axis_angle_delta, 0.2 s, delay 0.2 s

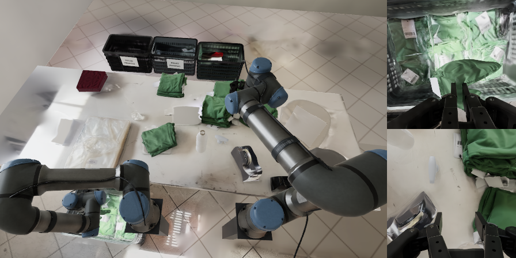R 472 -204 1033, 0 0 -100, 95 -31 0, 49. L 50 656 489, 0 0 -100, -15 -99 0, 10. Camera -139 32 1865, 52 1 -86, 5 -100 1

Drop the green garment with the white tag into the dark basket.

right position: 0.0 0.0 0.0; gripper: 5.0
left position: -0.2 0.6 -9.3; rotation: 0.00 -0.01 1.00 3.8; gripper: 0.0
